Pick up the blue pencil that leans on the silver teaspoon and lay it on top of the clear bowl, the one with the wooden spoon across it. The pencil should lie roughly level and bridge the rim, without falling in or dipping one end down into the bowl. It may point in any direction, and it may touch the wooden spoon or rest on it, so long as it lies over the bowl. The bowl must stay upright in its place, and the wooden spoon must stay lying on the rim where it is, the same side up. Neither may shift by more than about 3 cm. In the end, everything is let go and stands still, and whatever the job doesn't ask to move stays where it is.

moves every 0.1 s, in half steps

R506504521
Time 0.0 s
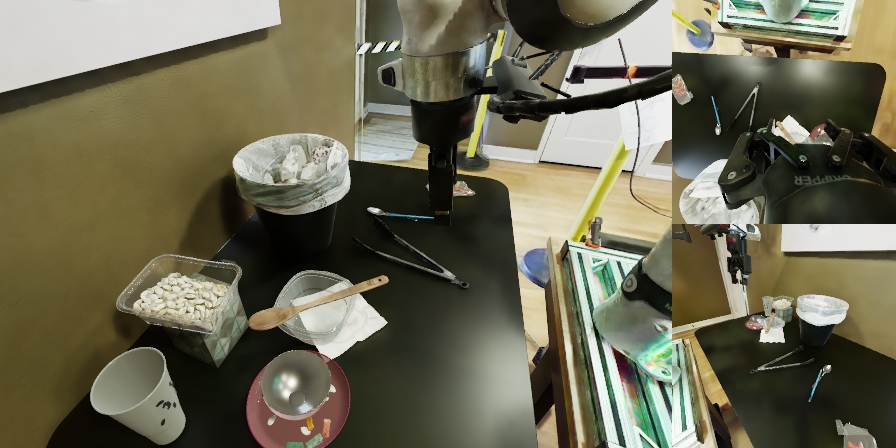C537 R539570350519598502473508404088e640467330

R512508539
R523518580499498502500
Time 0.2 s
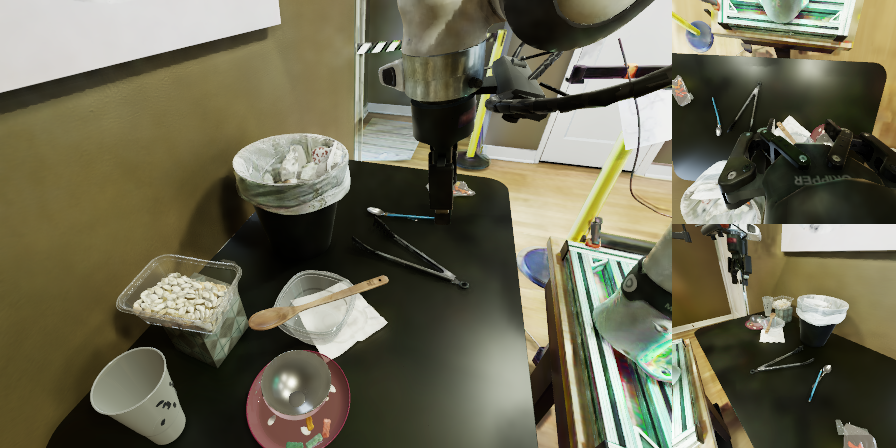C537 R539571352519598502472507404088e640467331

R533524616500494504500
R544534648499492506500
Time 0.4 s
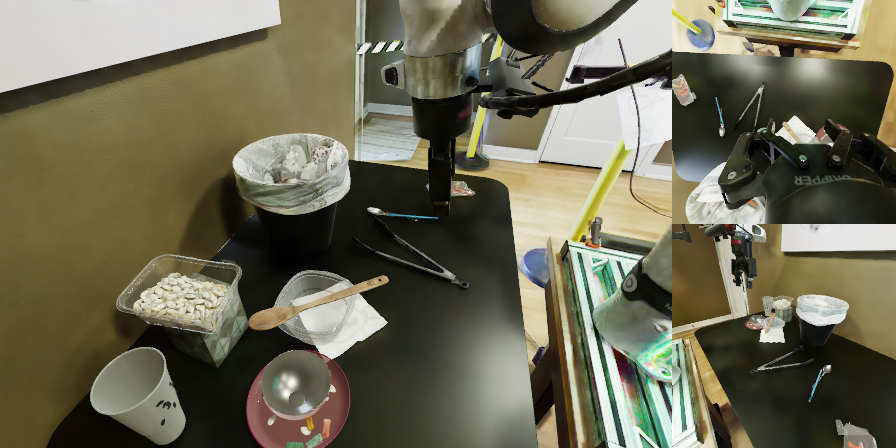C537 R541573360518598502472507404088e640467331

R551538665500490509500
R556542669500488509500
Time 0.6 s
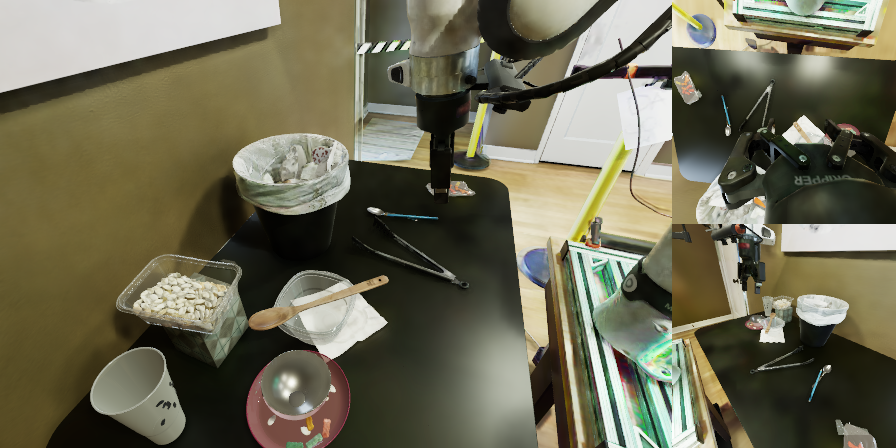C537 R545576372516599501473506404088e640467333

R556544669500486509500
R555550667500486509500
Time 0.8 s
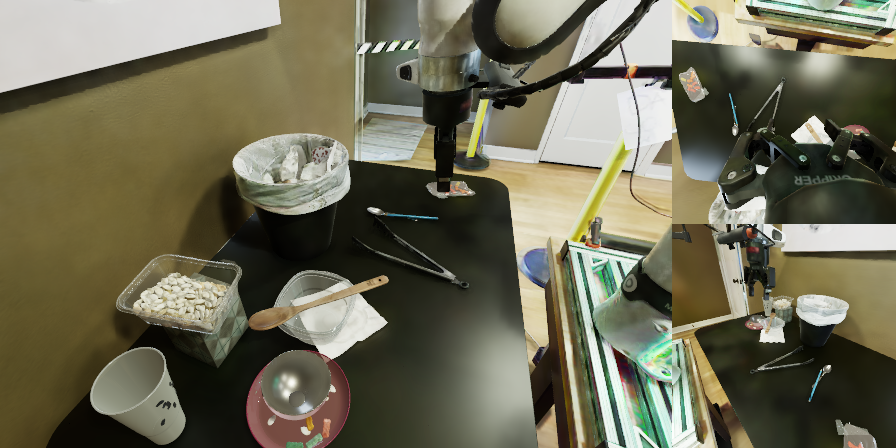C537 R549579385513599501475505403088e640467334

R551554665500484509500
R549558666498484508500
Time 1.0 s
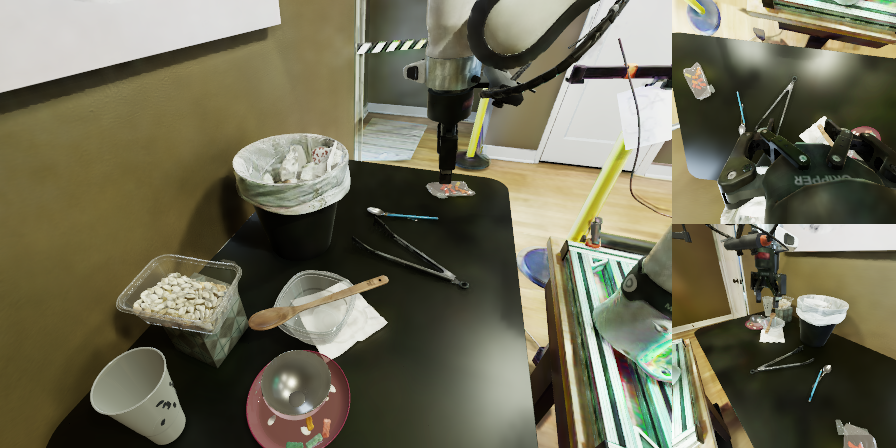C537 R553583397511599501478504403088e638467337

R549562666498484508500
R548566668498484508500
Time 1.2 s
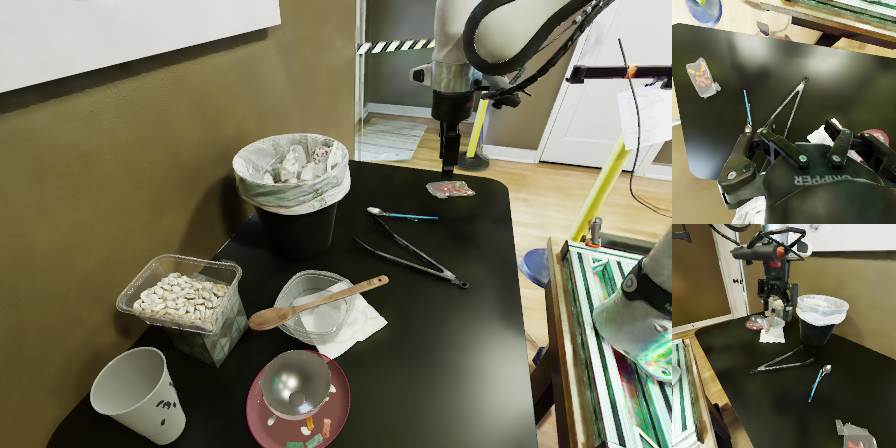C537 R558587409508600501480502402088e635467340

R544566670501484507500
R540570670499486506500
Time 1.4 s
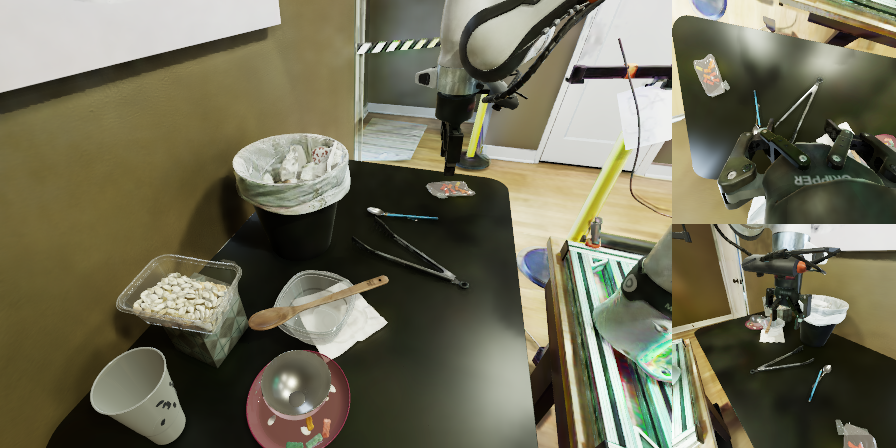C537 R562592421506600501484502401088e630467345

R534576668498488508500
R530584663497488507500
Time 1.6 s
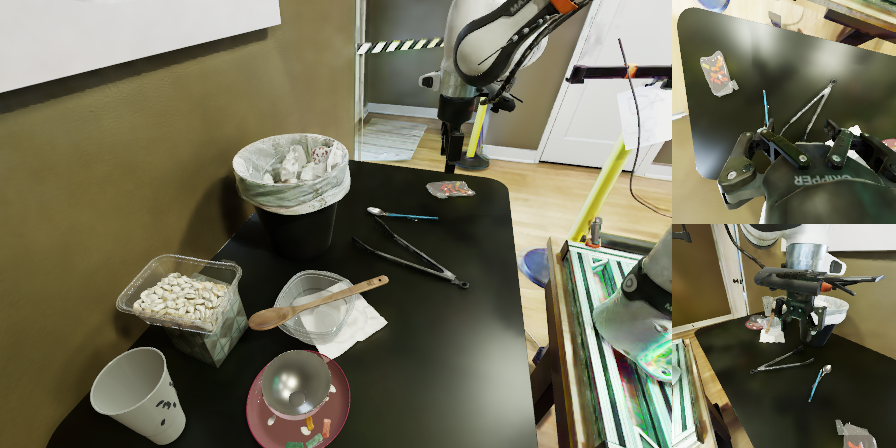C537 R566597432503600501486501401088e624468351

R530590659497488505500
R522592637498490504500
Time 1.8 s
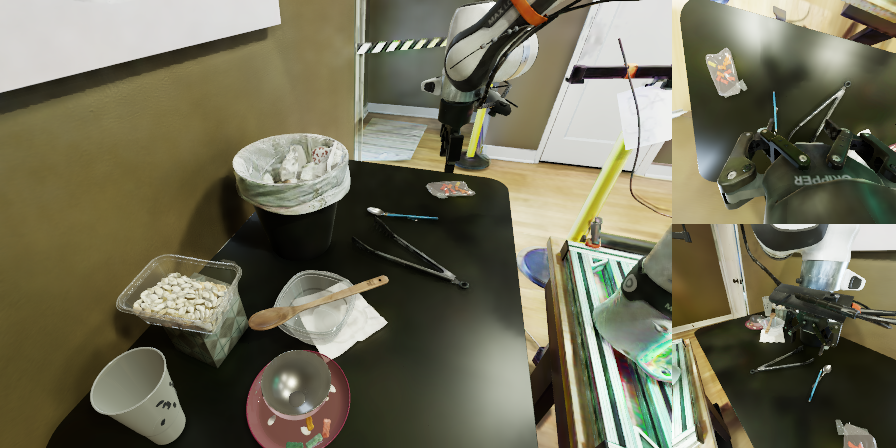C537 R569603442501600500488500401088e618471358

R517592617499492502500
R505580582499492502500
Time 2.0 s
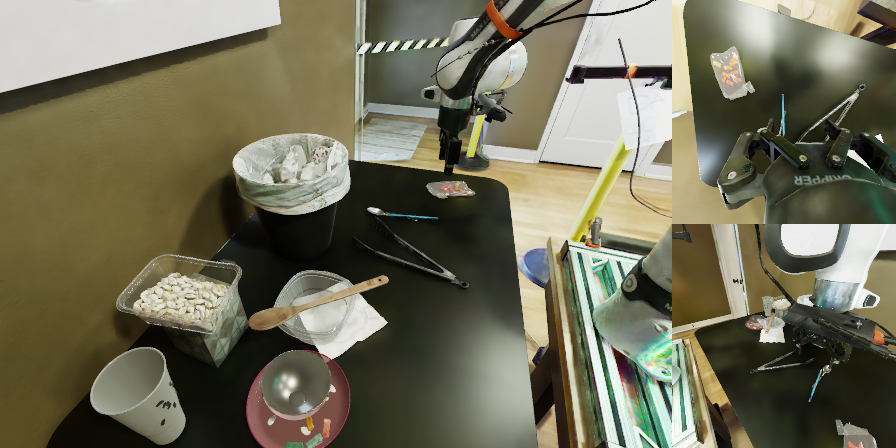C537 R571610450501600500489500401088e612474364

R497568556501494503500
R491542533
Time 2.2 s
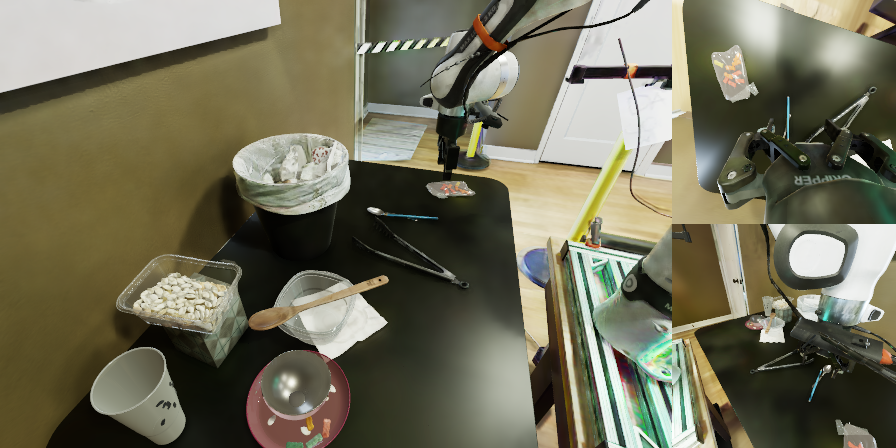C537 R572615453502600500489500401088e608477368

R488520521
R489504514
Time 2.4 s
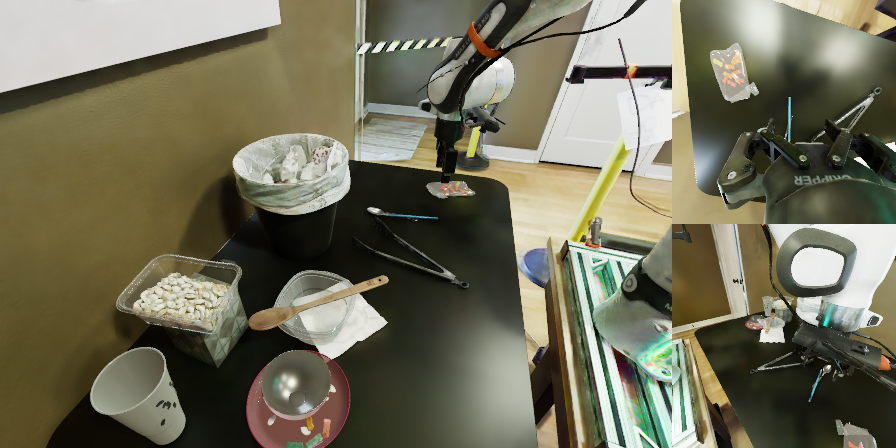C537 R572617454502600500490500401088e606478369

R490496511
R491494509
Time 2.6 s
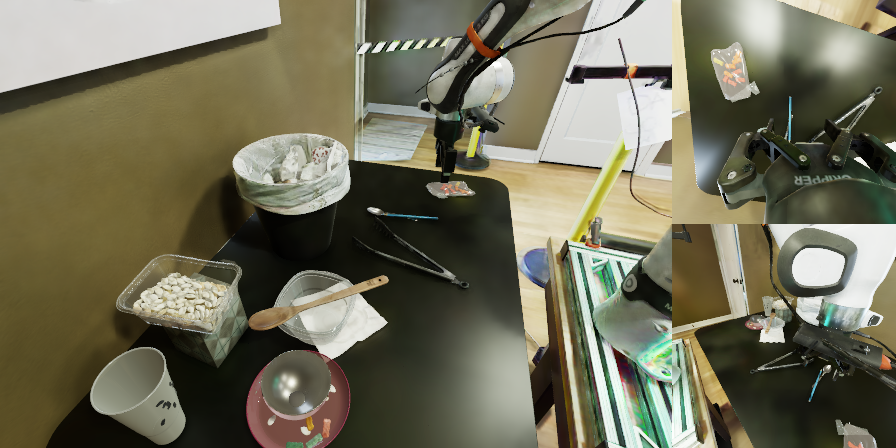C537 R571617454502600500490500400088e606478369

R491496509
R494496508
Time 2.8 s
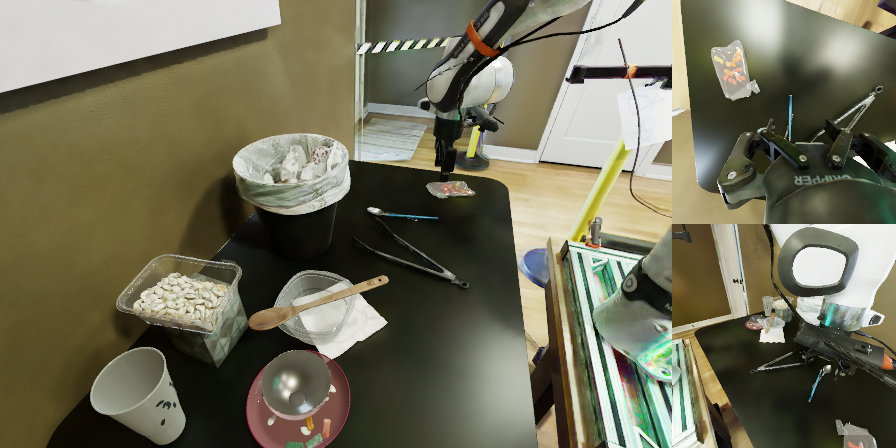C537 R571617455501600500491500400088e606478369

R497498505
hold
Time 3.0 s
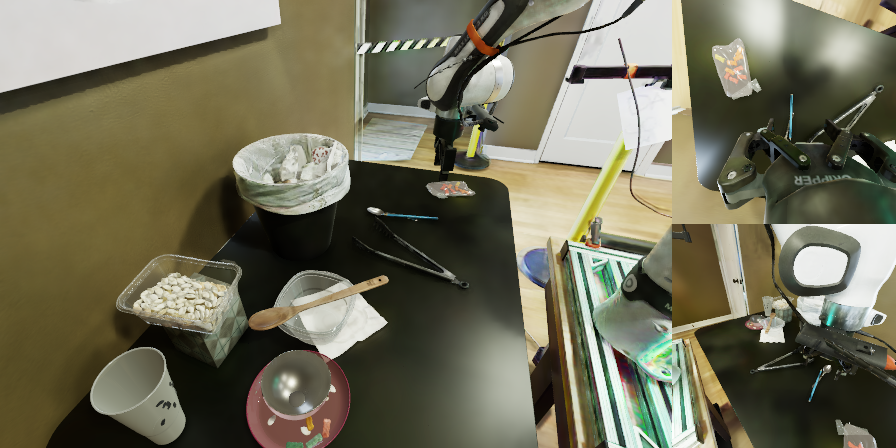C537 R570617456500600500491500400088e606478370

hold
hold
